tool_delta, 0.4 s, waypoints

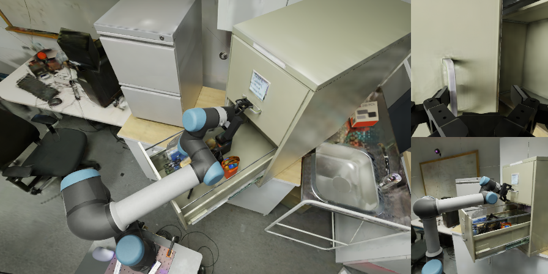R 165 650 566, 73 47 49, -39 88 -26, 85. Camera 1150, 0 82 57, 100 0 0

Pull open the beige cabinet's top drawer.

R499512477500500500500
